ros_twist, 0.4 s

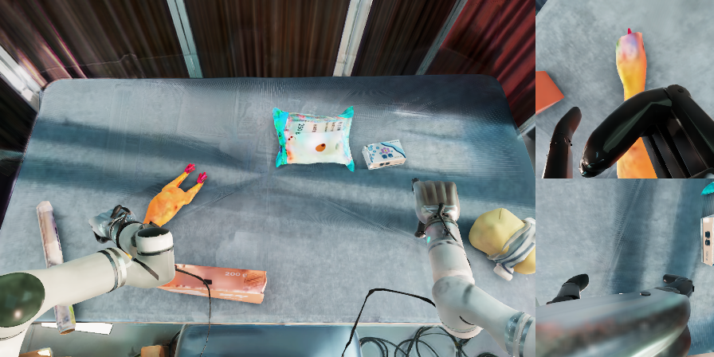R 481 -364 117, 8 -1 -100, 99 -13 8, 98, tips -1 72 137, -7 156 143, -16 79 91, -33 80 77, -49 79 65. L 460 299 58, -10 -13 -99, 63 75 -17, 96, tips -9 70 143, -3 154 150, 11 78 90, 26 80 78, 42 87 67. Camera 188 -36 863, 47 1 -88, -3 -100 -3

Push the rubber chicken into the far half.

right_twist: {linear: {x: 0.000, y: 0.000, z: 0.000}, angular: {x: 0.00, y: 0.00, z: 0.00}}
right_gripper: {position: 0.104}
right_thumb: {thumb_x: 0.000, thumb_y: 0.000, thumb_z: 0.000}
right_index: {index_x: 0.000, index_y: 0.000, index_z: 0.000}
right_middle: {middle_x: 0.000, middle_y: 0.000, middle_z: 0.000}
right_ring: {ring_x: 0.000, ring_y: 0.000, ring_z: 0.000}
right_little: {little_x: 0.000, little_y: 0.000, little_z: 0.000}
left_twist: {linear: {x: -0.115, y: 0.062, z: -0.010}, angular: {x: 0.02, y: -0.02, z: -0.70}}
left_gripper: {position: 0.104}
left_thumb: {thumb_x: 0.000, thumb_y: 0.000, thumb_z: 0.000}
left_index: {index_x: 0.000, index_y: 0.000, index_z: 0.000}
left_middle: {middle_x: 0.000, middle_y: 0.000, middle_z: 0.000}
left_ring: {ring_x: 0.000, ring_y: 0.000, ring_z: 0.000}
left_little: {little_x: 0.000, little_y: 0.000, little_z: 0.000}
